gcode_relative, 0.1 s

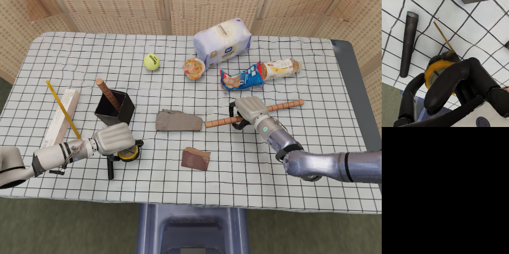R 426 -136 78, -9 50 -86, 98 19 1, 22, tips -7 93 116, -20 114 142, -22 77 84, -37 81 73, -51 82 59. L 314 227 60, -22 -14 -97, 55 -84 0, 72, tips -1 77 137, 14 141 149, 16 79 82, 31 83 70, 47 86 60. Camera 142 7 739, 36 1 -93, 1 -100 -1

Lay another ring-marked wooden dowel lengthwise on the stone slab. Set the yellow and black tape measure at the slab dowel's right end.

T1 G91 G1 X0.9 Y17.4 Z0.4 A0.1 B0.0 C0.2 S0.0
T2 G91 G1 X0.0 Y0.0 Z0.0 A0.0 B0.0 C0.0 S27.2
